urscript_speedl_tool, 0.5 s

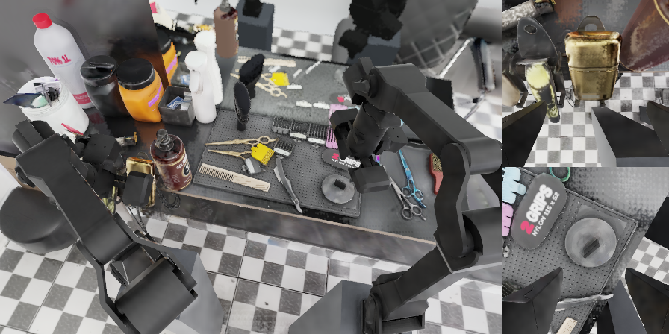R 218 591 364, 0 100 -1, 17 -1 -99, 55. L -269 602 326, 10 90 43, 98 -1 -22, 86. Camera 709, 1 85 52, 100 -1 0

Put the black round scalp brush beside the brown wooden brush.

speedl(in_tool([0.000, 0.000, 0.028, 0.00, -0.01, 0.94]), a=5) # right
rq_move(143) # right
speedl(in_tool([0.000, 0.000, 0.000, 0.00, 0.00, 0.00]), a=5) # left
rq_move(0) # left
